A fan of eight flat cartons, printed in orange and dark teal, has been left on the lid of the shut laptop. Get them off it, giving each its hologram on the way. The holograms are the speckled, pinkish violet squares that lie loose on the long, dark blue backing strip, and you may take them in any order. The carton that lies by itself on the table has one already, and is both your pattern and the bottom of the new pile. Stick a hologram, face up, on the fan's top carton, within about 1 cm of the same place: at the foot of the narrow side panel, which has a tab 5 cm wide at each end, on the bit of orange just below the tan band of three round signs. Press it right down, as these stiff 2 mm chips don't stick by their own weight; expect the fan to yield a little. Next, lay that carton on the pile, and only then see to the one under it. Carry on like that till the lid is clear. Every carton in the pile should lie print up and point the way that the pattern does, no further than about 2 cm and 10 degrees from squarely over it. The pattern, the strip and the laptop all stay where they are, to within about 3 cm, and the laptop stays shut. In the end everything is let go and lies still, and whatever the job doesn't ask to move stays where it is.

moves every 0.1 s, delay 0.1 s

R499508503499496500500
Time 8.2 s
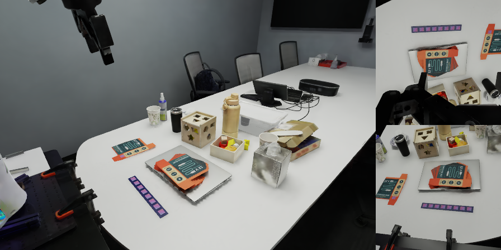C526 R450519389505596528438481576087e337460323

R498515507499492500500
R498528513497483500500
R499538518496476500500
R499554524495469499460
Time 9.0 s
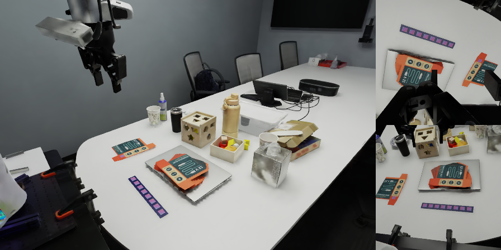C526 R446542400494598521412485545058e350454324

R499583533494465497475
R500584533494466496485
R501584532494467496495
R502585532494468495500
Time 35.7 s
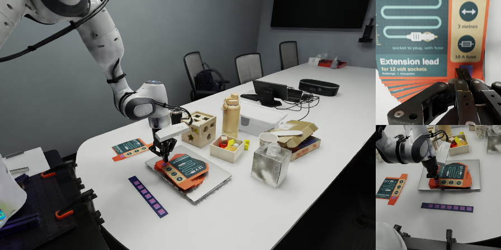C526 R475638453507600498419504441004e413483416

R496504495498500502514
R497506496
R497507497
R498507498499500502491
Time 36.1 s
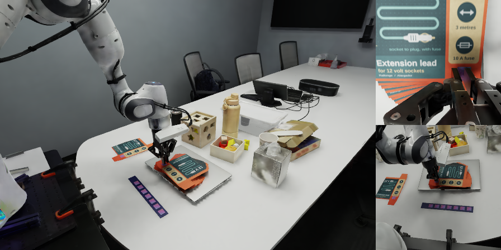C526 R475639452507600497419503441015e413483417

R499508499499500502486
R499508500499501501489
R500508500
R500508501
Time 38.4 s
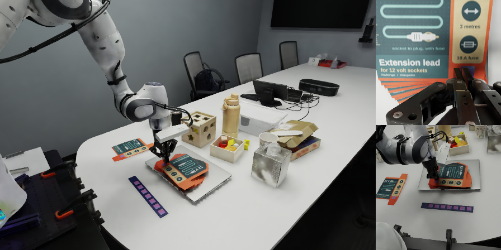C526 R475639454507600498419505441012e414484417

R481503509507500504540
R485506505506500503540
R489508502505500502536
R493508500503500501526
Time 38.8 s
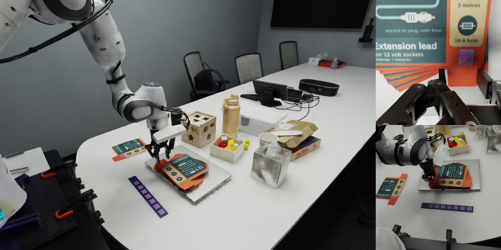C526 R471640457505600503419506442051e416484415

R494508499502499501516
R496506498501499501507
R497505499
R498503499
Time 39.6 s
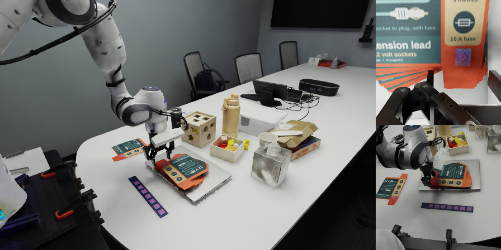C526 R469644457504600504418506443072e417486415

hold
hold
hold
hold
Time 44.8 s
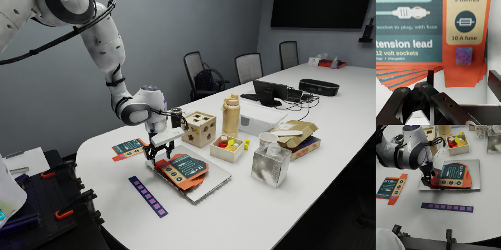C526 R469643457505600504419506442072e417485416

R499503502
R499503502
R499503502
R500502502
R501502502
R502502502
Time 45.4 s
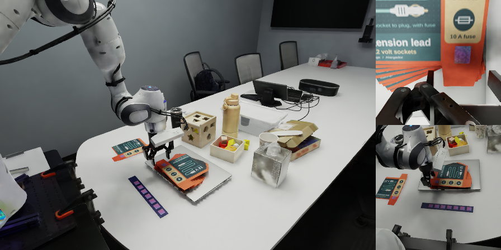C526 R469643458504600504419506442072e417485416

R502502502
R502502502
R502502501
R502502500
R501502500
hold
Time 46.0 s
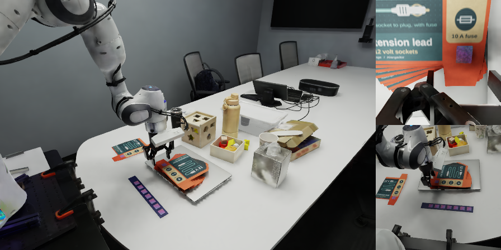C526 R469643458504600504419506442072e417486416

hold
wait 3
R498491501
R496483503
R485473509500497500500
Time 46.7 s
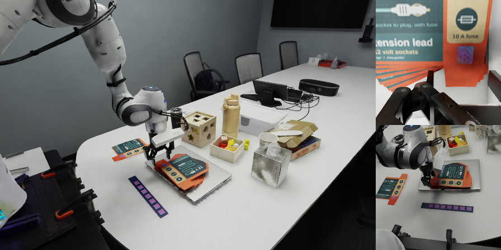C526 R469644458504600504419506442072e417486416

R472465514500494500500
R453463512499482501500
R437465506499471501500
R428471499498461502500
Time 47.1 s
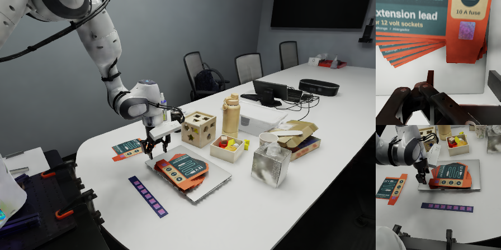C526 R463638464503600505425506434072e413481415

R427476494498456502500
R432482493499453501500
R436487496499452501500
R441493500500452501500
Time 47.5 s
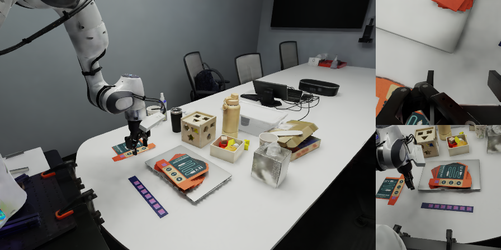C526 R442634466498600503458502409072e408475413

R446497503500452501500
R452502506500452500500
R458506508499452500500
R465513510499452500500
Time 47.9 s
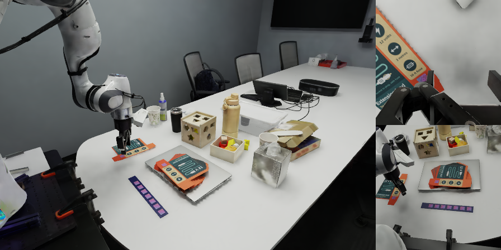C526 R426634469495600501505501400072e406473413

R469519512498451500500
R474526517498459500500
R476531521498467500500
R479531521498479500500
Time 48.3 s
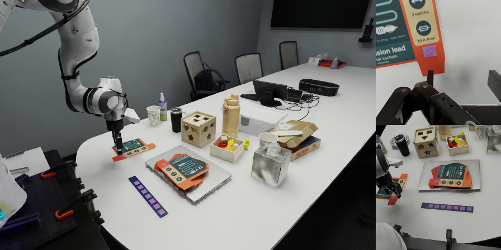C526 R417638473496600498546500411072e405477417

R481530519499487500500
R487525514499492500500
R492521510500495500500
R497516506500496500500
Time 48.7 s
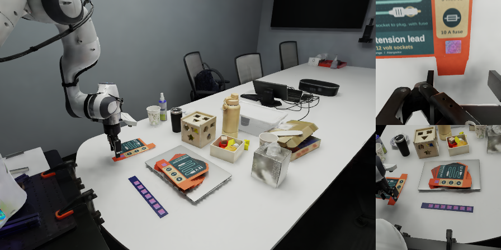C526 R411646478496600496556499417072e404484422

R499513504500497499500
R499510503500497499500
R499508502500497499500
R500506502500497499500
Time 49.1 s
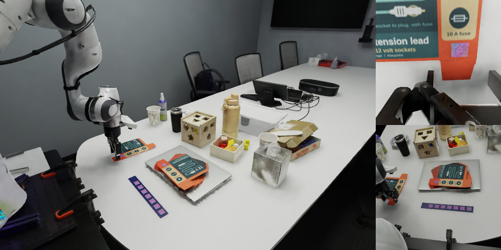C526 R410650479495600496557499418072e404487424

R500505501500497499500
R501503501500497499500
R500503500500497499500
R500502500500497499500
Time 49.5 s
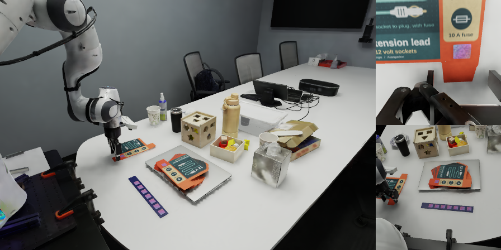C526 R410651479495600496557499418072e404488425

R500502499500497499500
R500501500500497499500
hold
hold
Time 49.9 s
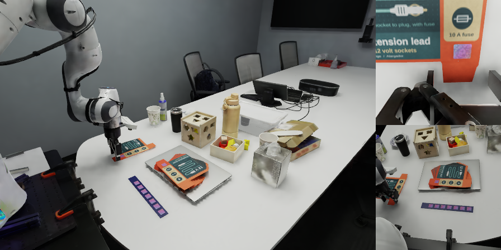C526 R410651479496600495558499419072e404488425

hold
hold
hold
hold
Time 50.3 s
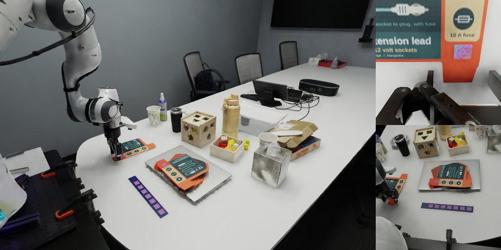C526 R410651479496600495560498420072e403488425

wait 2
R502492499
R504484499
R515474494501506500500
R525464490501512500500
R533462483501525501500
R536463477501535501500
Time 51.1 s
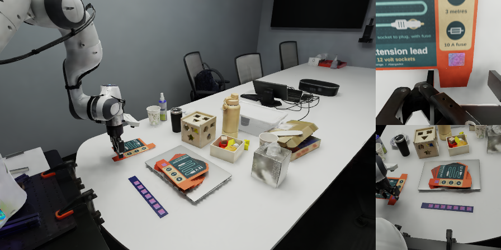C526 R415647480497600497555500416072e405486423

R537468473501542501500
R537472472501546501500
R539476472501548500500
R542479473502549500500
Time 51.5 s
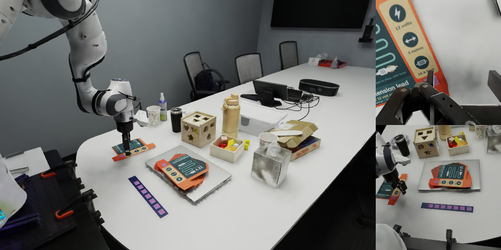C526 R429640475496600500519501402072e409480417

R543483474502549499500
R544485474502549499500
R543489475502549499500
R542491477502550499500
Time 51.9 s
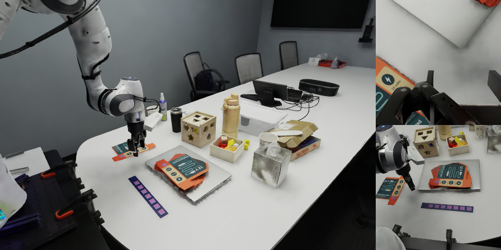C526 R445637468499600503472503404072e411478414

R540495479502548499500
R538498482501546499500
R535503486501537499500
R533508489501530499500
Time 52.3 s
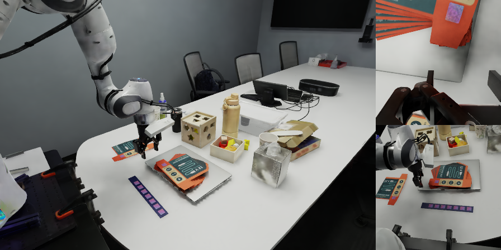C526 R458636461503600504433505426072e413478413

R527513492501520500500
R522516494501513501500
R515516497501508501500
R511515499501506501500
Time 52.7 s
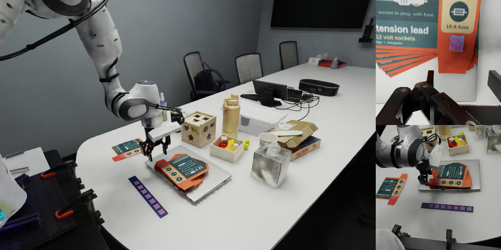C526 R467638458505600504422506438072e416481413

R505513501501504501500
R502511503501504501500
R500509504501503501500
R500507504501503501500
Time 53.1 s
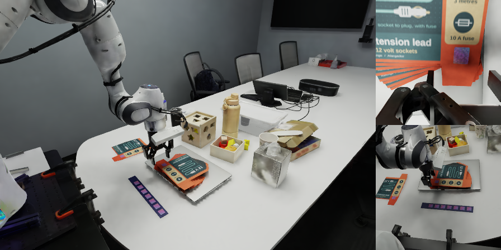C526 R469642457505600503421506439072e418484414

R500505504502503501500
R499504503502503501500
R499503503502503501500
R499503503501503501500
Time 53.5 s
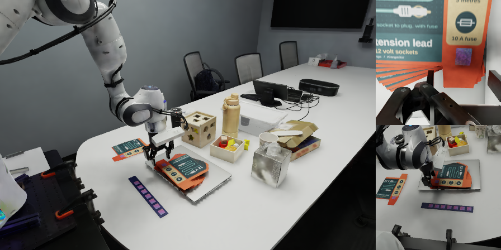C526 R469643457505600503421506439072e418485414

R499502503501503501500
R498502503501503501500
R498502502501503501500
R499501501501503501500
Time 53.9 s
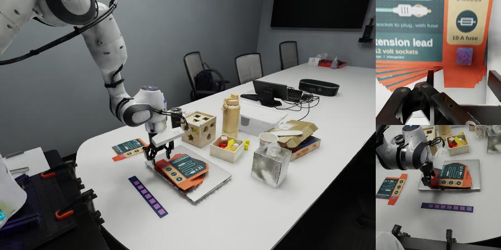C526 R469644457504600504420506440072e419485414

hold
hold
hold
hold
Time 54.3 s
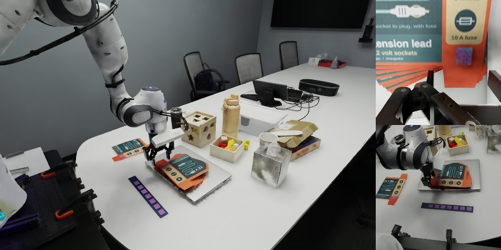C526 R469644457504600504419506442072e419486413

hold
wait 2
R499500500500500499468
R499500500500500500468
R499500500500500500471
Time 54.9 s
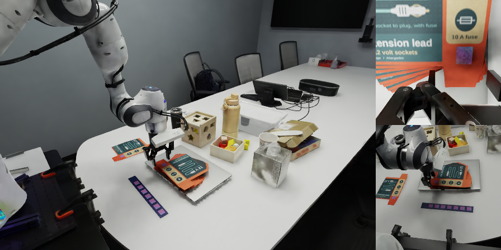C526 R469644458504600504419506442063e419486413

R499500500500500500482
R499500499500500500491
R499500499500500500491
R499500499500500500491
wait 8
R499498499
R499496499
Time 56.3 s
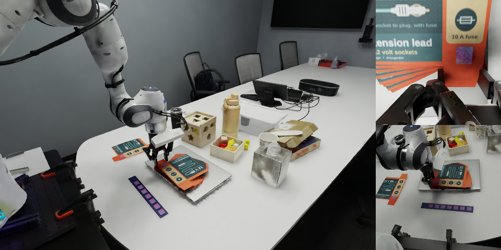C526 R469644458504600505419506442049e419486413

R499496500
R499496500
R499496500
R499496500
R499496500
R499496499
R499496499
R500496499
R500496500
R501497500
R500498499
hold
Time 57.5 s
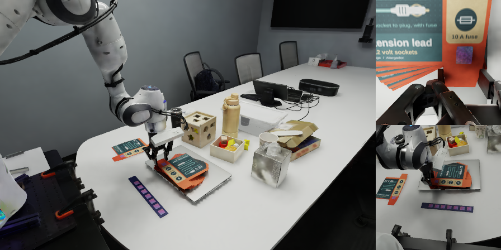C526 R469643458504600505419506442049e419485413

hold
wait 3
R499492501
R497484503
R485475509499496500490
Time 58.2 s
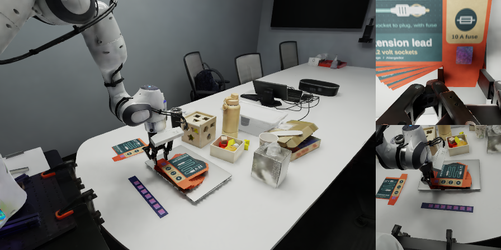C526 R469642458504600505419506442049e418484413

R473468514499493500490
R455469513499481501490
R442472509499470502490
R436480503498461502490
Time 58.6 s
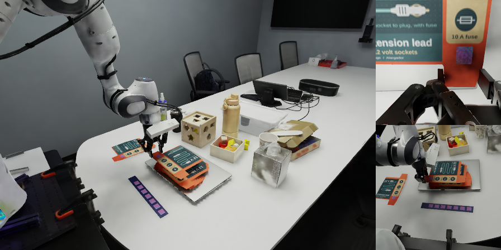C526 R461635463503600506425506435049e413478412

R435485499498455502490
R439491501498453502490
R441496504499452502490
R446501509499451501490
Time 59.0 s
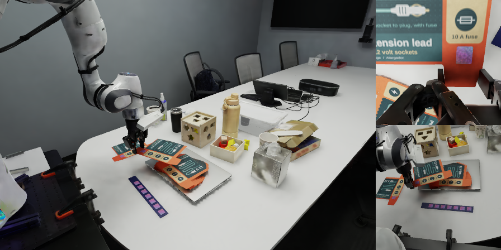C526 R441631464498600504458503409049e409472410

R450505511499451501490
R457509514499451501490
R462513516499451501490
R470520519498451501490
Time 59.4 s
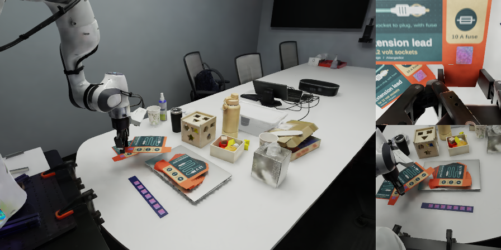C526 R425632467496600501504501400049e407471411

R475527522498450501490
R479534528498458501490
R480539533499466501490
R483538532500478500490
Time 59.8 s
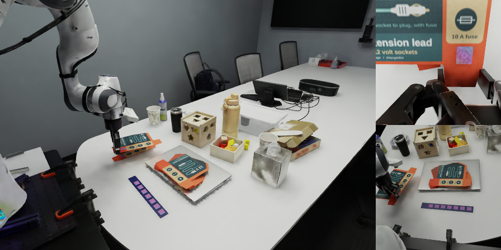C526 R416636470495600496546499411049e406475414

R486537529500487500490
R491532523500492500490
R496528518500495500490
R501523514501496499490
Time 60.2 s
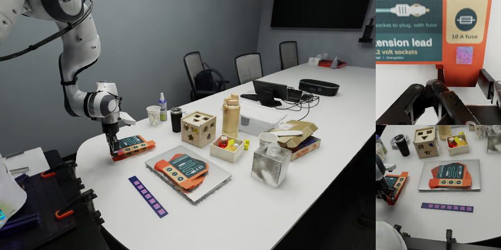C526 R409644476495600495556499417049e406482420

R504520512501496499490
R504517511501497499490
R504516510501497499490
R504514510501497499490
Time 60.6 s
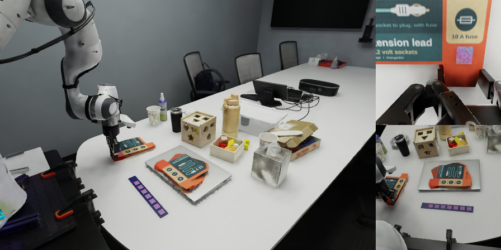C526 R409648477495600494557498418049e406485422

R504513509501497499490
R503512509501497499490
R503510509501497499490
R503510508501497499490
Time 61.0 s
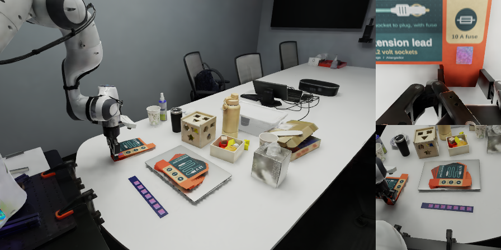C526 R409649477495600494557498418049e406486423

R503509508501497499490
R504509508501497499490
R503508507
R502507505
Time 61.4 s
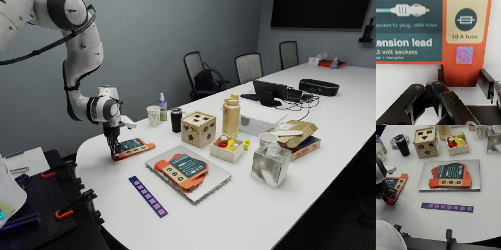C526 R410650478495600495559498419049e406487423

R501504503
R500501502
hold
hold
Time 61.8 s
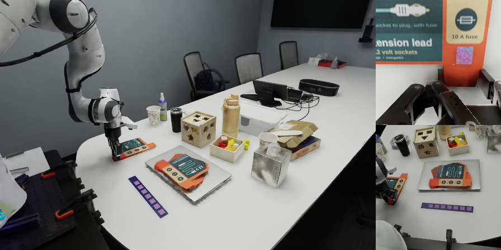C526 R410651479496600495560498420049e407489424

hold
hold
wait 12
R499499499501500500515
R500499499500500500515
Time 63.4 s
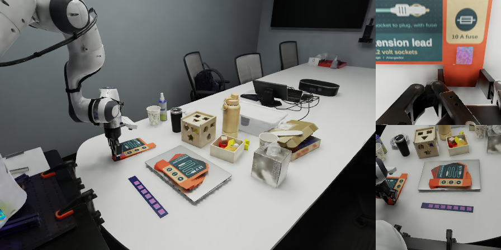C526 R410651479496600495559499419049e406489424

R500499499500500500515
R501499499500500500506
hold
hold
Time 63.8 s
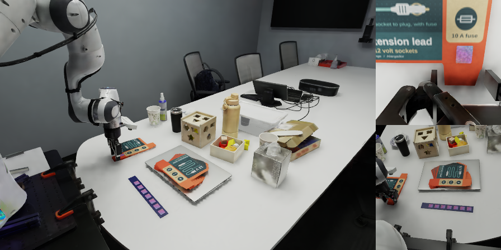C526 R410651479496600495559499419064e406489424

R502491497
R504483495
R510474487500507500500
R516468479500513500500
R519468471500525500464
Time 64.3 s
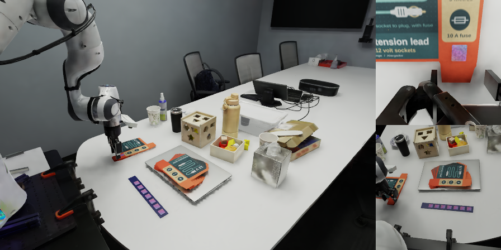C526 R411648478496600496557499418064e406486422

R521470467500534500464
R521474464501541500468
R521477463501545500478
R523480461501547499488
